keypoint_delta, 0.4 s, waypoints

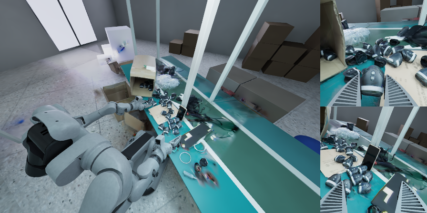R 89 685 361, 45 40 80, 89 -31 -35, 119. L -110 768 767, 58 47 67, 71 11 -69, 54. Camera 871, 1 73 68, 100 -1 0

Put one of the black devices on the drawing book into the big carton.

L452502627458506547443505512
